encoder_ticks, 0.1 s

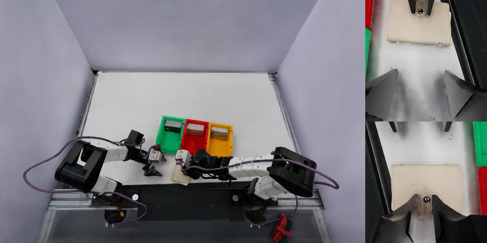R joints 64 81 25 15 -8 -7, 118 -2 34, 18 73 -65, 97 -24 0, 19. L joints -21 84 21 -9 64 66, 138 106 29, -19 -88 -43, -98 18 5, 69. Camera -169 17 957, 52 -1 -86, 0 -100 1
2781,2973,2331,2214,1953,1968,19,1811,3000,2286,1951,2772,2799,69

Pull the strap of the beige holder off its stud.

2802,3019,2394,2235,1989,2003,8,1814,2991,2306,1935,2785,2808,69
